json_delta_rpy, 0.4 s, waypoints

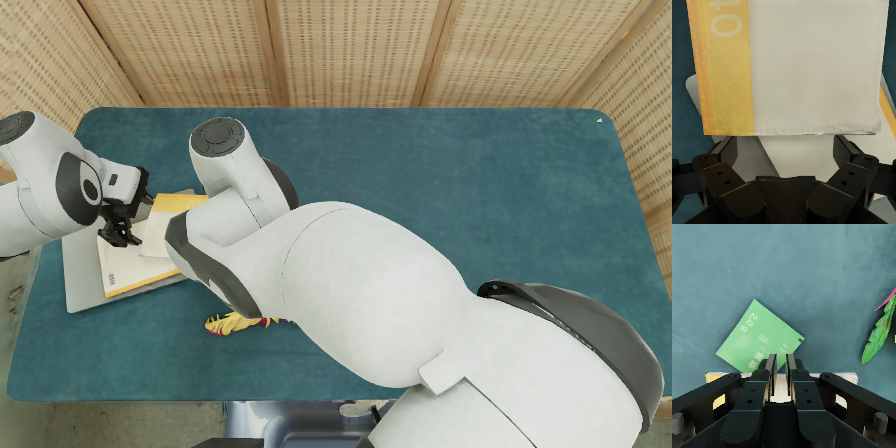R 502 176 100, 1 8 -100, -100 9 0, 10. L 525 408 71, -2 -12 -99, -100 10 1, 85. Camera 211 0 851, 37 0 -93, 1 -100 1

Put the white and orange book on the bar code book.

{"right": {"position": {"x": 7.2, "y": 84.4, "z": -8.0}, "rotation": {"roll": 1.4, "pitch": -0.1, "yaw": 11.6}}, "left": {"position": {"x": -39.9, "y": 46.3, "z": 4.2}, "rotation": {"roll": 0.4, "pitch": -0.6, "yaw": 12.2}}}
